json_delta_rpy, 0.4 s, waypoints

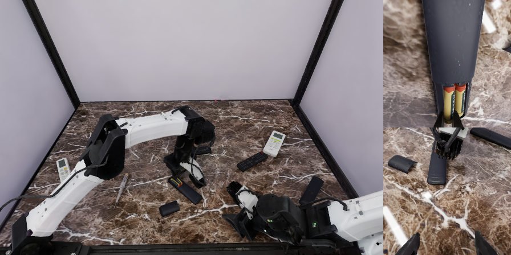R 127 -124 56, 52 63 -57, 77 -64 0, 57. L 266 57 24, -13 23 -96, -74 63 25, 10. Camera -174 -20 663, 73 3 -68, 4 -100 -1

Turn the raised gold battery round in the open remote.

{"right": {"position": {"x": 0.3, "y": 0.0, "z": 0.0}, "rotation": {"roll": -0.2, "pitch": 0.1, "yaw": -0.3}, "grip": 0.61}, "left": {"position": {"x": -0.3, "y": 0.5, "z": 27.8}, "rotation": {"roll": -0.9, "pitch": -4.8, "yaw": 12.8}, "grip": 0.08}}
